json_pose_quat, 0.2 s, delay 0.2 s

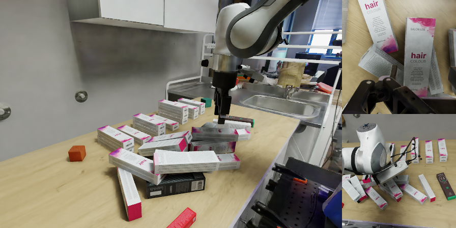R 403 3 126, 2 -2 -100, -61 79 -3, 76. Camera 135 569 365, 62 -70 -35, -75 -66 2
{"arm": {"position": [0.403, 0.003, 0.126], "rotation": [0.006, -0.324, 0.946, -0.014], "gripper": 0.076}}

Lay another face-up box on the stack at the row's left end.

{"arm": {"position": [0.401, 0.000, 0.120], "rotation": [0.004, -0.321, 0.947, -0.016]}}
